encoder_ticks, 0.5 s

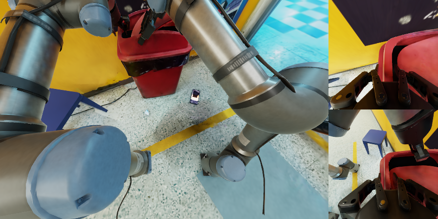R joints -52 -113 -48 -90 126 -56, 541 142 522, -15 62 -77, 98 17 -5, 40. L joints -83 -94 -77 -64 94 -4, 660 275 493, 56 14 -82, 21 -98 -2, 51. Camera 65 30 764, 43 0 -90, 0 -100 0
1454,767,1500,1025,3480,1416,40,1107,980,1166,1325,3119,2002,51

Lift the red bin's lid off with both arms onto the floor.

1454,770,1497,1029,3481,1420,0,1108,981,1164,1328,3117,2004,0
